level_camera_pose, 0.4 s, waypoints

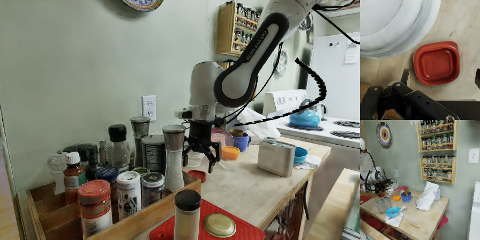R 62 290 584, -4 100 -9, 87 -1 -50, 87. Camera 321, 0 20 98, 100 -1 0
R515573396496600491587499450087

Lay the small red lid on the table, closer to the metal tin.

R515575398496600491588500452088
